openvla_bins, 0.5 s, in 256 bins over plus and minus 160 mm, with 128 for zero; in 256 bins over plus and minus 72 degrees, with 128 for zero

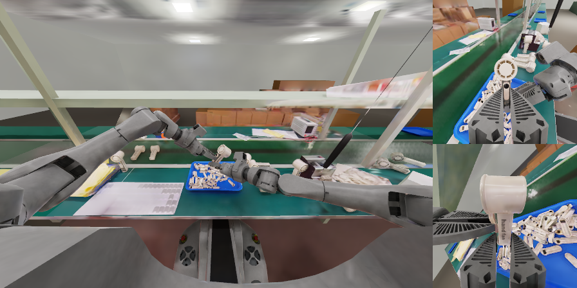R -20 126 708, -64 -1 77, 68 47 56, 39. L -14 73 686, 65 47 59, 39 47 -80, 15. Base. Camera 601, 0 -87 -50

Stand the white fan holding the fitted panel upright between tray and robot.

129 128 129 128 128 128 0 127 127 128 128 128 128 65 128 128 128
